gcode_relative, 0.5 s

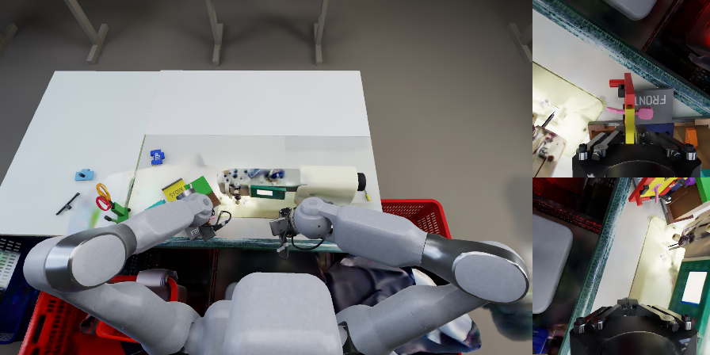R 345 -41 208, 22 26 -94, 91 30 30, 0. L 390 247 127, 23 15 -96, -54 84 0, 12. Camera 59 -20 1171, 43 3 -90, 2 -100 -2

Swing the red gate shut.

T2 G91 G1 X-3.3 Y24.3 Z-0.1 A0.2 B-0.2 C-19.8 S0.0
